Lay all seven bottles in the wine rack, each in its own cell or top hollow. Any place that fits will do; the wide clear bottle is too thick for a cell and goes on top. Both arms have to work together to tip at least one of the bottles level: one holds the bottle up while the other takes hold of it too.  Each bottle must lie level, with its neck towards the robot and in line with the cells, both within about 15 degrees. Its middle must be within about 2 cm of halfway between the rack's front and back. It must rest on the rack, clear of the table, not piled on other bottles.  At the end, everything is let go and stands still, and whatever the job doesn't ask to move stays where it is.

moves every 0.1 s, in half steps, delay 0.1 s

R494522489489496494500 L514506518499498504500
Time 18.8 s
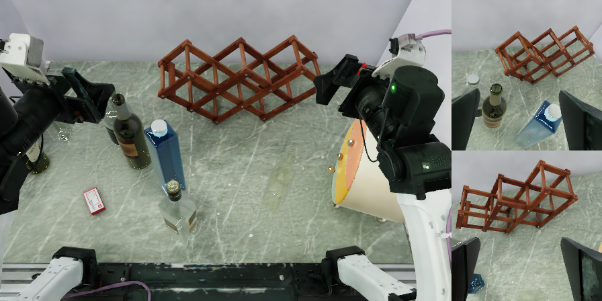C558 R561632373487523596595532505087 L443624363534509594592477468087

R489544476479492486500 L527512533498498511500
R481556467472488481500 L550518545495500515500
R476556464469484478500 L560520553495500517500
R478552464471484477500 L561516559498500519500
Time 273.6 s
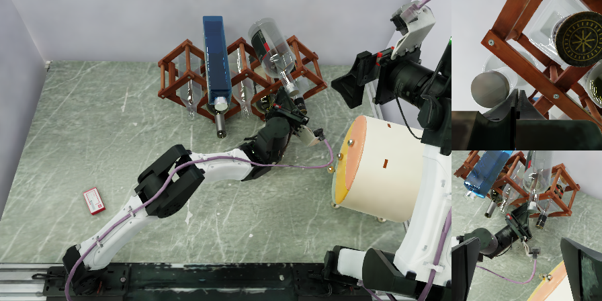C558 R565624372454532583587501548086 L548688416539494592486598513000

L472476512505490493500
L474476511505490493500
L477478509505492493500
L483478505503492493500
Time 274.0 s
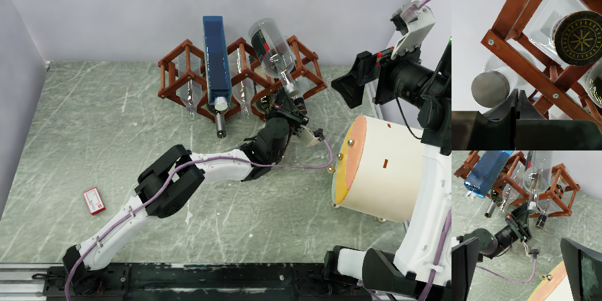C558 R565624372454532583587501548086 L547688416539493592486598513000

L485478505503494493500
L489480506503496495500
L493484505
L496486503
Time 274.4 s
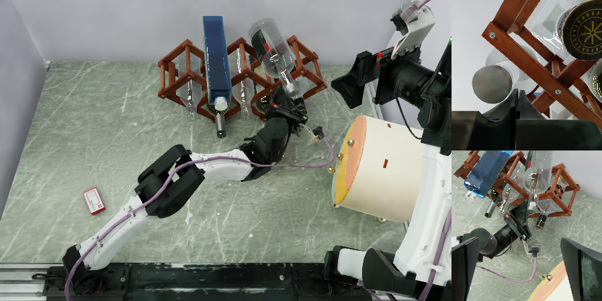C558 R565624372454532583587501548086 L546687416536492593487598514000

L500488502
L504490499
L504492497
L504492497
L504492497
L504492497
L504492497
L502492498
L502492498
L502492500
L502494500
L502494498
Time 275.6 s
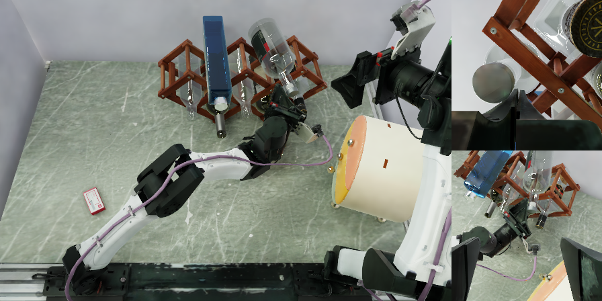C558 R565624372454532583587501548086 L545686417535491593488598514000

L502494500
L502494500
L502496500
hold
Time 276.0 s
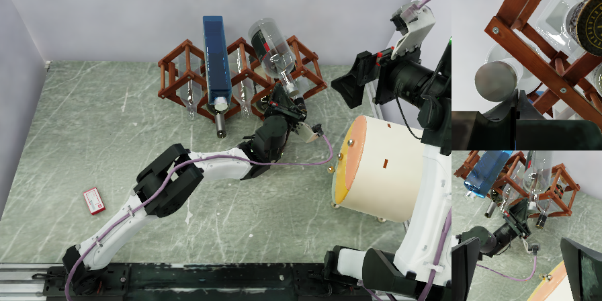C558 R565624372454532583587501548086 L545686417535491593488598514000

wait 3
L495504497
L489506494
L480510490
L473518487
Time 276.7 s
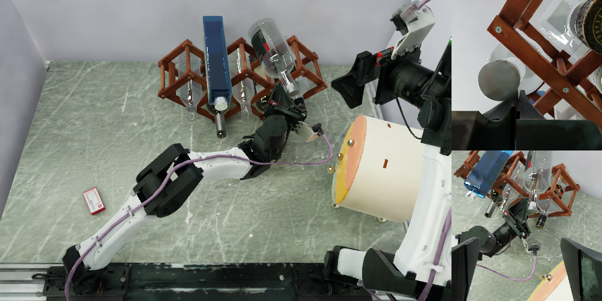C558 R565624372454532583587501548086 L544685416535490593488598514000

L467528486
L465534487
L462536483
L460532482
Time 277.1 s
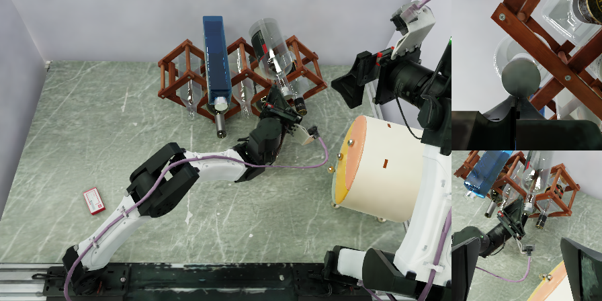C558 R565624372454532583587501548086 L541685414536491593488598514000

L462526475
L467520468
L479520465500498498540
L489524465500498498540
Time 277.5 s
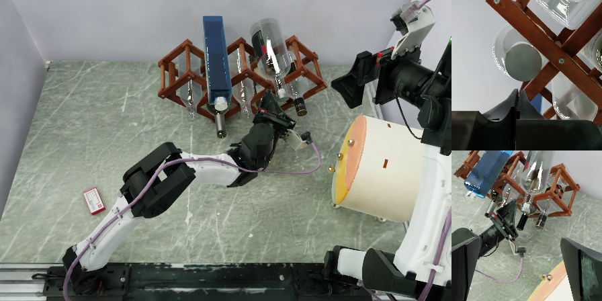C558 R565624372454532583587501548086 L537686411536491593488598515003

L497526466500496498540
L500530471498496500527
L501534475496496503523
L498538482496494503513
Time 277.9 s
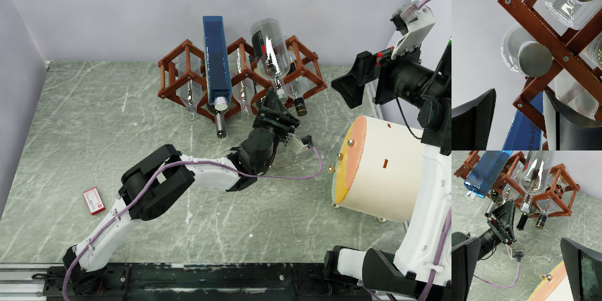C558 R565624372454532583587501548086 L538684407538489592490598516057

L499538486496494503500
L503540485496494503500
L507540484496494503500
L506540489496494503500
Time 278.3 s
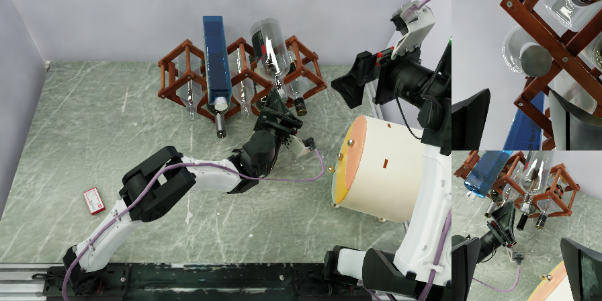C558 R565624372454532583587501548086 L539684406537489592490598516064

L503540493497494505500
L500540498497494505500
L498542498497494505500
L498542498497496505500
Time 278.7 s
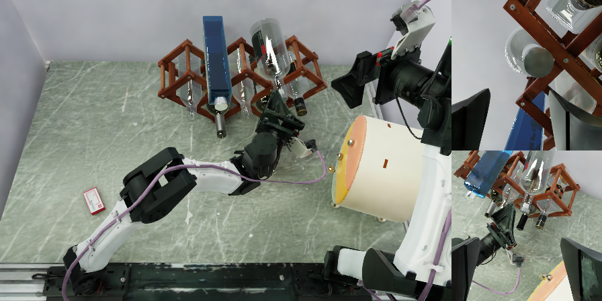C558 R565624372454532583588501548086 L540684404537489592490598516064

L500542498496496503500
L500542498496496503500
L502542500
L502538500497498505500
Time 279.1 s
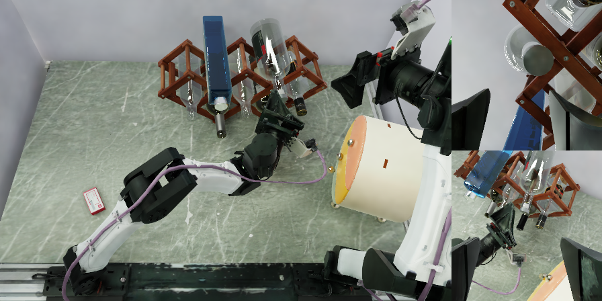C558 R565624372454532583588501548086 L539685404535489593490598516064

L502526500
L500506500
L498496500
L500496500
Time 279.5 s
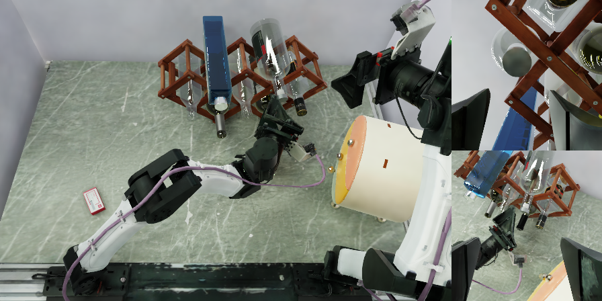C558 R565624372454532583588501548086 L539690404535491593488598514064

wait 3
L510494518
L517490533
L520490537
L520500541
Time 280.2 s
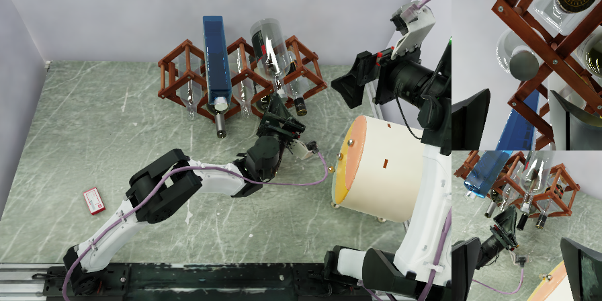C558 R565624372454532583588501548086 L540688405535489593490598515064

L516512542495502507500
L515518544494502509500
L513518542494502509500
L511516536495502507500
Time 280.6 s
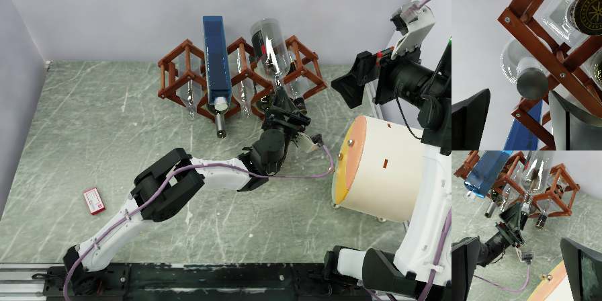C558 R565624372454532583588501548086 L544685408534487593492598517064

L513514532495502507500
L512514530495502507500
L510512531495502507500
L508512531495502505500
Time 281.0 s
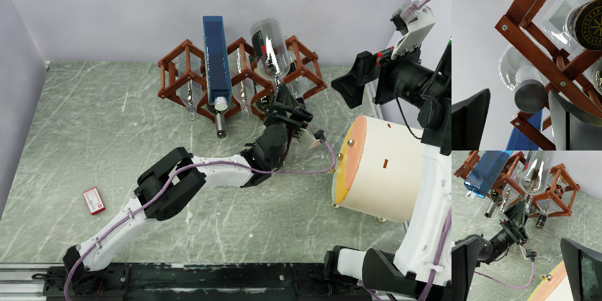C558 R565624372454532583588501548086 L546685412534488593491598516064

L505512527495502505500
L502514522495502505500
L502516518495502505500
L501516516495502505500
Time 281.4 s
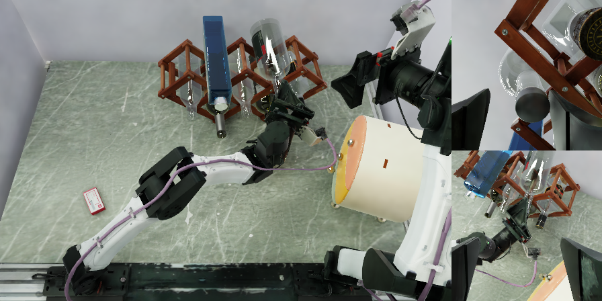C558 R565624372454532583588501548086 L546685413534488593490598516064

L501516516495502505500
L499514516497502505500
L499512515
L498510511
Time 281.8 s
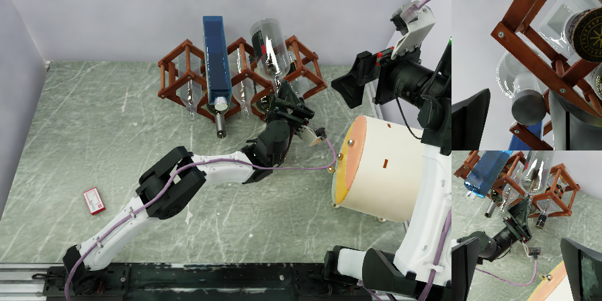C558 R565624372454532583588501548086 L546686414535490593489598515064

L501506504
hold
L504496497
L501496496
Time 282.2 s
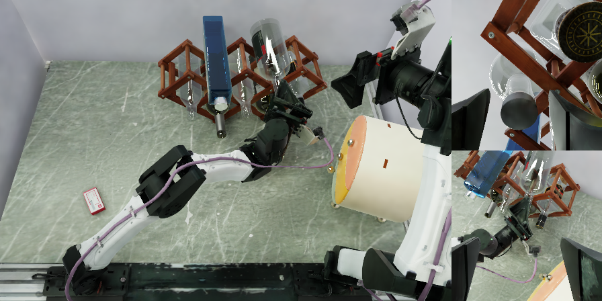C558 R565624372454532583588501548086 L546688416535491593487598514064

L501496496
L501498496
L501498496
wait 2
L498498500500500498494
L498498500500500498494
L498498500500500498488
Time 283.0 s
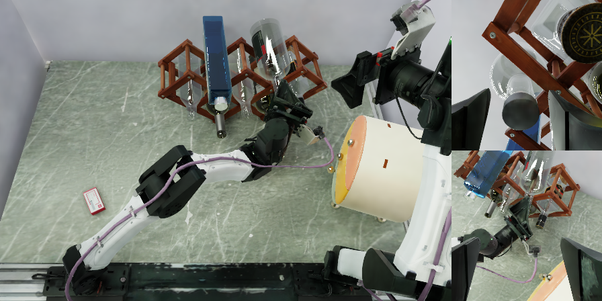C558 R565624372454532583588501548086 L546687416535491593488598514061

L500498498500500500488
L500498498500500500488
L498500500500500500488
L498498500500500500488
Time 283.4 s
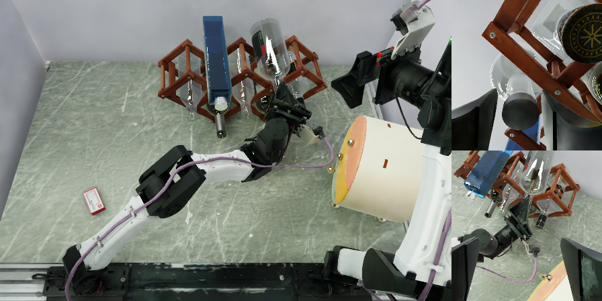C558 R565624372454532583588501548086 L546687416535491593488598514047

L498498500500500500488
L500498498500500500488
L500498498500500500488
L498498500500500500488
